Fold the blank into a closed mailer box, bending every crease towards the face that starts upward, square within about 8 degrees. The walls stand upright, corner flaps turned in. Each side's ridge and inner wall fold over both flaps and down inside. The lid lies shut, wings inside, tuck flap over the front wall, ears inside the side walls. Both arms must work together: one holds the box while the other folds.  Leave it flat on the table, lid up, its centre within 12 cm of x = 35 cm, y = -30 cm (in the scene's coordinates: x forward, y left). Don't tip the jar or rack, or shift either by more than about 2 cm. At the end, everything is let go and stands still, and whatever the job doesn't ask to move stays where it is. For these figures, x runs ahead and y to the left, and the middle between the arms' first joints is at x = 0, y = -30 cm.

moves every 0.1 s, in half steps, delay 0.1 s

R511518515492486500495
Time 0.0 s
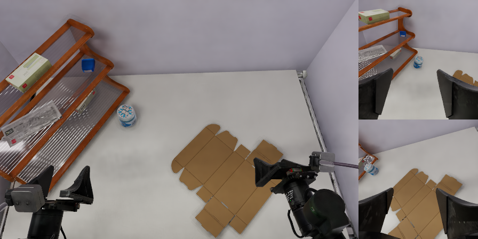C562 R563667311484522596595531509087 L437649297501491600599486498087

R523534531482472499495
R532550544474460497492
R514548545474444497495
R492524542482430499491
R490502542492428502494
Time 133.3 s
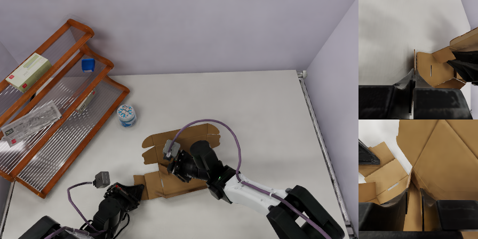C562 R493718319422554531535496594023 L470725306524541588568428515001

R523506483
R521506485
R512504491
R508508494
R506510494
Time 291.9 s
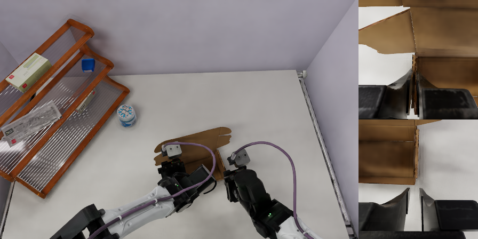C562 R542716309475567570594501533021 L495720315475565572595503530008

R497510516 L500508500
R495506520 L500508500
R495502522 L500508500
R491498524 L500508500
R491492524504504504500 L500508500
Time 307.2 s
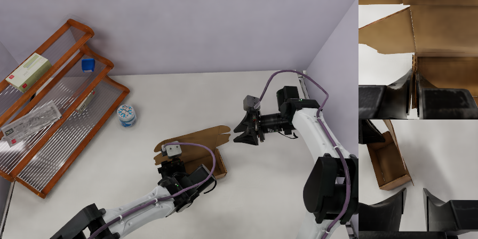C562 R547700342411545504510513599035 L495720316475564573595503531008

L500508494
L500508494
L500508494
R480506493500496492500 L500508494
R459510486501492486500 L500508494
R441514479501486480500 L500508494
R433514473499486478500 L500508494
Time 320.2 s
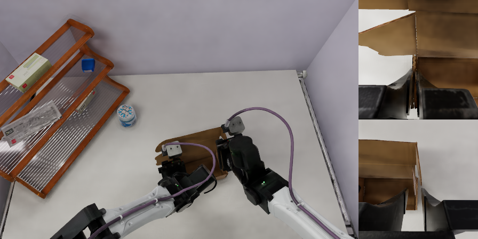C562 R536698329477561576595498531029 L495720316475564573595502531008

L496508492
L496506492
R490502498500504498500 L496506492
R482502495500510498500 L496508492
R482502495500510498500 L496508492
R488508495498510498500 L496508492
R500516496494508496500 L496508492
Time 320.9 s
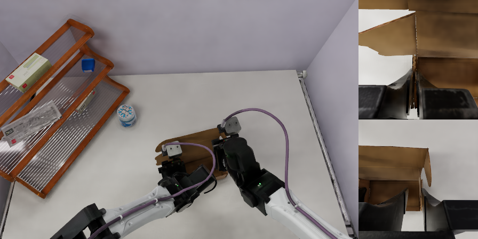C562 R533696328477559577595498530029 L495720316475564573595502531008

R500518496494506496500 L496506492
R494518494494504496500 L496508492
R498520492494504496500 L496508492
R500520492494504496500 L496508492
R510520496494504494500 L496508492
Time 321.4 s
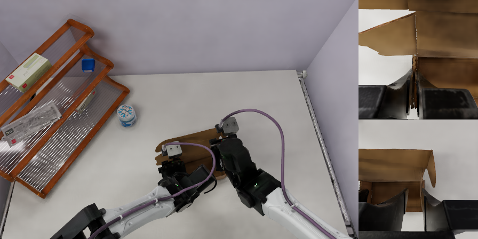C562 R531696328479559578596498528029 L495720316475564573595502531008

R518518499494502494500 L496508492
R522520499494502494500 L496506492
R524520499494502494500 L496508492
R520520497494500496500 L496508492
R518520497492500496500 L496506492
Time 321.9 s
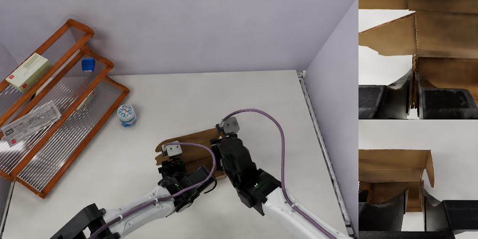C562 R532696329480559578596498527029 L495720316475564573595502531008

R512520495494498496500 L496506492
R510520492494498496500 L496508492
R510520492494498494500 L496508492
R510520492494498494500 L496506492
R508518492494498496500 L496506492
R508518492494498496500 L496508492
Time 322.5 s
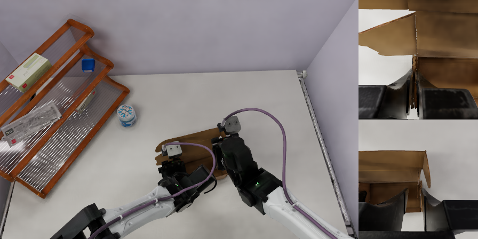C562 R533696329480559578596498526029 L495720316475564573595502531008

R506518490494498496500 L496506492
R506518490494498496500 L496506492
R504516492494500496500 L496508492
R504514494 L496508492
R502510496 L496508492
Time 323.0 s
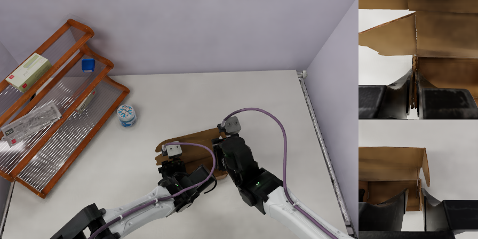C562 R534697329480561577596497527029 L495720316475564573595502531008

R502508498 L496508492
R502506500 L496508492
R502504500 L496508492
L496508492
L496508492
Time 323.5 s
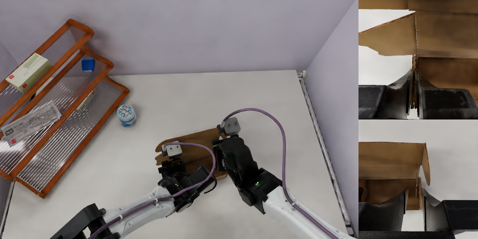C562 R534699328481562576596496527029 L495720316475564573595502531008

L496508492
R507482480 L496506492
R514464459 L496506492
R511476444512494507505 L496508492
R499484440523486513505 L496508492
R485506441531478517509 L496506492
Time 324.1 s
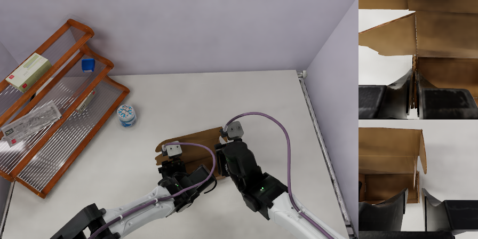C562 R536698325481563576596495527030 L495720316475564573595502531008

R472508455537474520506 L496506492
R461494468543472524509 L496506492
R457476478547472526505 L496508492
R454460490543476526500 L496508492
R452456498541478526500 L496508492
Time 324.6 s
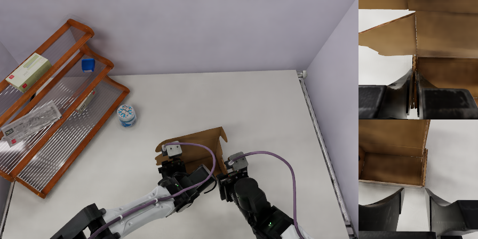C562 R538709310469552580592496539043 L495720316475564573595502531008

R454458504537480524500 L496508492
R458464504533482522500 L496506492
R464466506525484517500 L496508492
R464466504523484515500 L496508492
R466468502523484515500 L496508492
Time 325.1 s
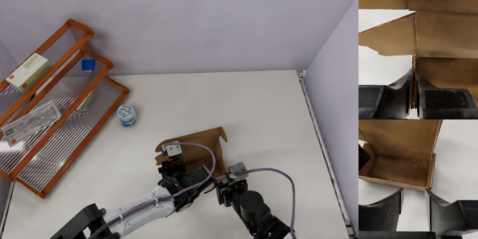C562 R535710309460539583589497545043 L495720316475564573595502531008

R468476499521484515500 L496508492
R468482497521484513500 L496508492
R468474499519486513500 L496508492
R468464503519488513500 L496508492
R472458505517490513500 L496508492
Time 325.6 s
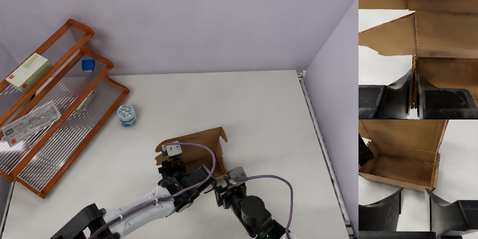C562 R533712308455534583588497548043 L495720316475564573595502531008

R476462503514490511500 L496508492
R478470501512492509500 L496508492
R480476499510492506500 L496506492
R484478499508494506500 L496506492
R490486500504496504500 L496506492
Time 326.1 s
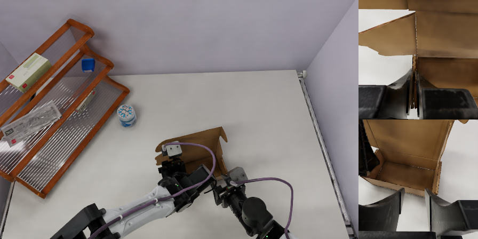C562 R531709309452528583586498550043 L495720316475564573595502531008

R496494500 L496508492
L496508492
L496506492
L496508492
L496508492
R491504514500498502500 L496508492
R485510525 L496506492
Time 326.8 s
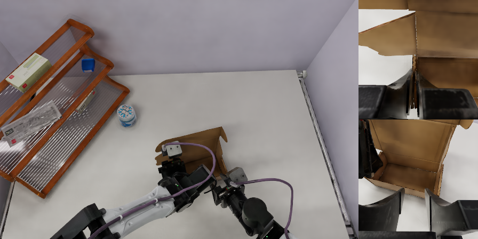C562 R530708308450526583585498552043 L495720316475564573595502531008

R482512533 L496508492
R482504537500498502500 L496506492
R482484535506500508500 L496508492
R485484529508500508500 L496506492
R485488523508500508500 L498506490496502502493
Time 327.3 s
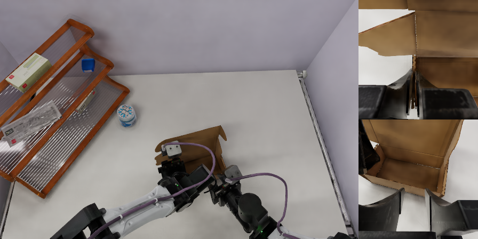C562 R529714310449531581584499554043 L495720316475563573595501531008

R489494524506500506500 L498506490494504502493
R491496520506500506500 L501508488494504502493
R493502518504500504500 L501508488494504502493
R493500514 L501506488494504502493
R495500512 L503506488494504502493
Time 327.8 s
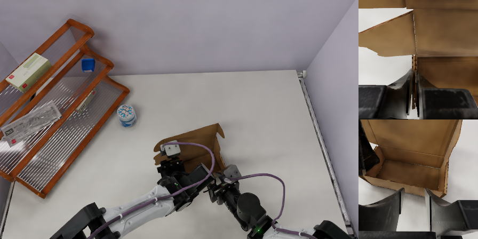C562 R527714311449528581584499554043 L494720317474563573595501533008

R496498510 L501506488494504504493
R498498510 L501506488494504504493
R498498510 L500506490494504504493
R498498510 L500506490494504502493
R496498508 L502506490494504502493
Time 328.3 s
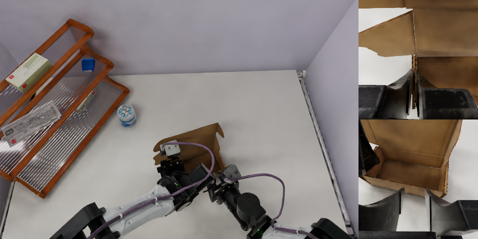C562 R527714312448527581584499554043 L494720317474563573594501533008

R498498508 L502504490494504502493
R498498508 L502506490494504502493
R498498508 L502504490494504502493
R500498502 L502504490494504502493
R504498496 L502504490494504502493
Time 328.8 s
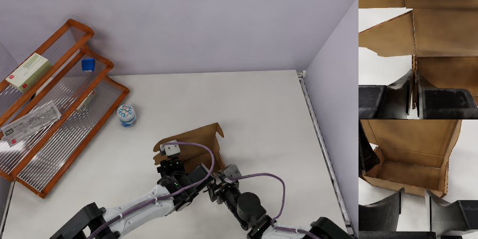C562 R527714312448527581584499554043 L494720317474562573594501533008

R508500490500498500500 L502506490494504502493
R513500485 L502504490494504502493
R511492484 L502504490494504502493
R511486488 L502504490494504502493
R510480492 L502504490494504502493
R512488493496500496500 L502504490496504502493
R512494495492502494500 L502504490496504502493
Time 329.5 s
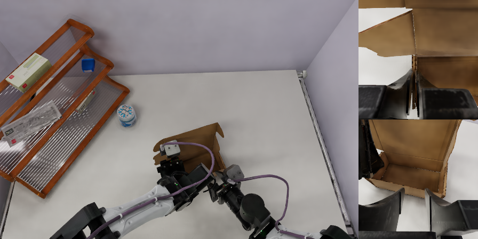C562 R527710311446523581583500556043 L494720317474563573594501533008

R510494496492502494500 L502504490496504502493
R506492498494502494500 L502504490494504502493
R504486502496502496500 L502504490496504502493
R504490504 L502504490496504502493
R504492504 L502504490496504502493
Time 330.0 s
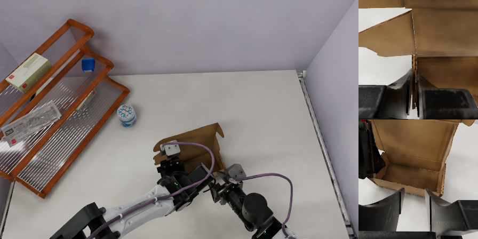C562 R528708310446525580583500556043 L494720317474563573595501533008

R502496504 L502504490496504502493
R502496504 L502504490496504502493
R502492506 L502504492
R502490506 L502504490
R502490506 L502504490
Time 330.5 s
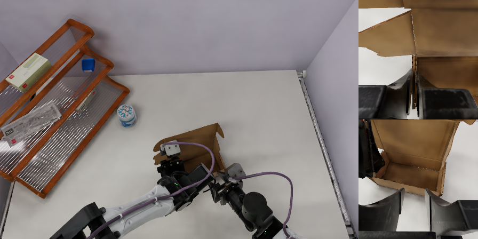C562 R528708310446527580583500556043 L494720317474563573595502532008

R502494504 L502504492
L502504492
R502504500 L502504490
L502504492
L502504492
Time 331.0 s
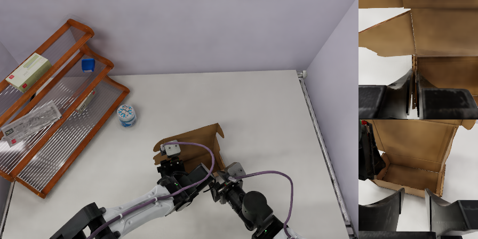C562 R528707311446527580583500556043 L494720317474563573595502532008

L502504492
R500500510 L502504492
R497500520 L502504492
R493500528 L502504490
R489502530 L502504492
R487500519 L502504492
R485494515 L502504492
R483492515 L502504492
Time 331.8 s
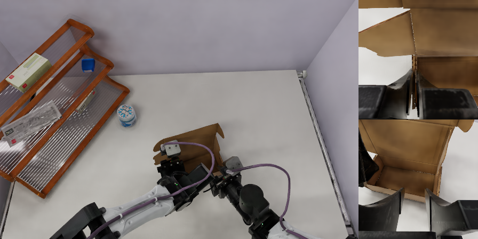C562 R528708315449529581584499554043 L494720317474563573595502532008

R483490519 L502504492
R485492513 L502504492
R488500507 L502504492
R490506502 L502504492
R490510500 L502504492
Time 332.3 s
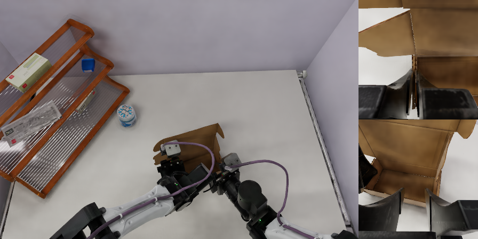C562 R527708317449528581584499554043 L494720317474563573595502532008

R492506500 L502504492
R492500498 L502504492
R494498496 L502504492
R494500496 L502504490
R496502494 L502504492
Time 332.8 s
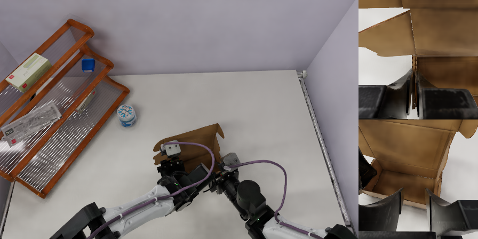C562 R527709318448527581584499554043 L494720317474563573595502532008

R496504494 L502504492
R496504494 L502504492
R498508494 L502504492
R500508494 L502504492
R502508494 L502504492
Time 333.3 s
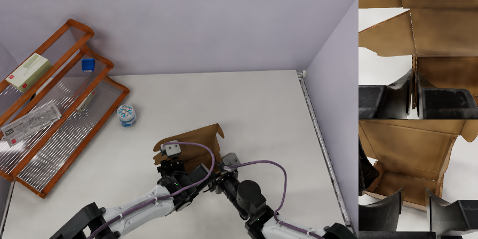C562 R526708318447526581583500555043 L494720317474563573595502532008

R504510494 L502504492
R504510494 L502504492
R504506496 L502504492
L502504492
L502504492
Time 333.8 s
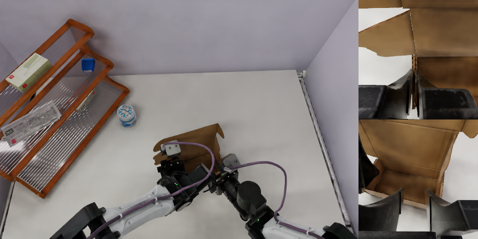C562 R526709318447526580583500555043 L494720317474563573595502532008

L502504492
R500504500 L502504492
R502508500 L502504492
R502512500 L502504492
R502514500 L502504492
R500510502 L502504492
R498506502 L502504492
R498502504 L502504492
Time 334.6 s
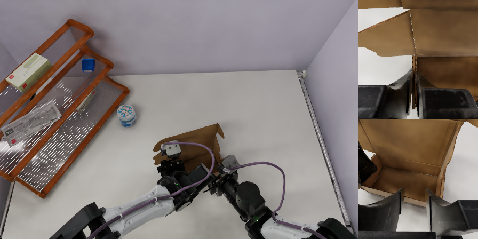C562 R526712317447528580583500555043 L494720317474563573595502532008

R498504504 L502504492
R498504504 L502504492
R498504502 L502504492
L502504492
L502504492
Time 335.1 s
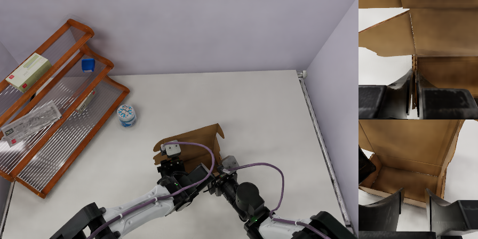C562 R526713317447527580583500555043 L494720317474563573595502532008

L502504492
L502504492
L502504492
L502504492
L502504492
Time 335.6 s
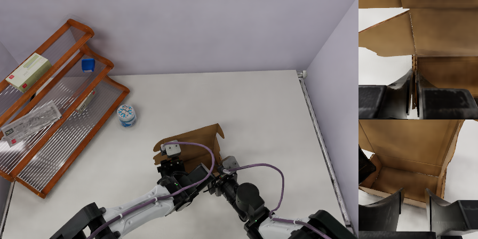C562 R526713317447526580583500555043 L494720317474563573595502532008

L502504492
L502504492
L502504492
R500506500 L502504492
R500510500 L502504492
R500514500 L500504492
R502518500 L502504492
R504516498 L502504492
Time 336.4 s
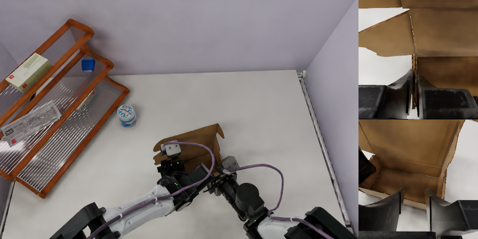C562 R526713318446525581583500555043 L494720317474563573595502532008

R504516496494502496500 L502504492
R504516494494500496500 L502504492
R504516494494500496500 L502504492
R506516494492500496500 L502504492
R504516494494500496500 L502504492
R504516494494500496500 L502504492
R504516494494500496500 L502504492
R504516494494500496500 L502504492
R504516494494500496500 L502504492
R504516494494500496500 L502504492
R504514494494500496500 L500504492
R504514494494500496500 L502504492
R504514494494500496500 L502504492
R504514494494500496500 L502504492
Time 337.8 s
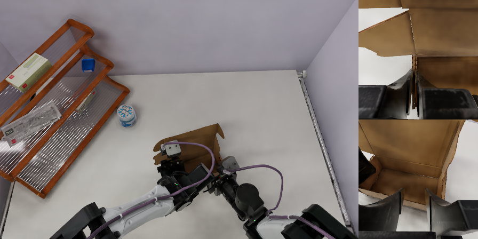C562 R525714318446524581583500555043 L494720317474563573595502532008

R502514494494500496500 L502504492
R502514496494500496500 L502504492
R502514496 L502504492
R504514496 L500504492
R502514496 L500502496498500500514
